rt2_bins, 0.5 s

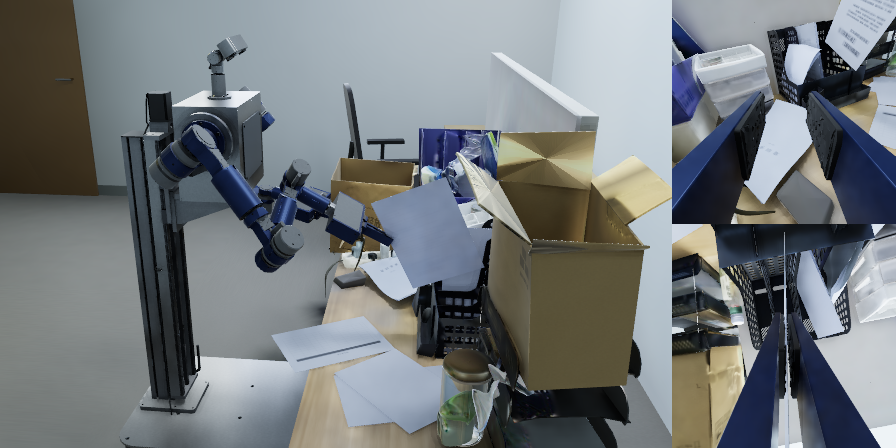R 489 -152 302, 87 7 -49, 2 98 18, 2. L 336 207 241, 93 -33 -17, -36 -92 -16, 31. Camera 520 -1775 940, -10 93 -34, 99 10 0

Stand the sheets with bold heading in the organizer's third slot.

0 205 134 143 94 166 133 255 128 128 128 128 128 128 168
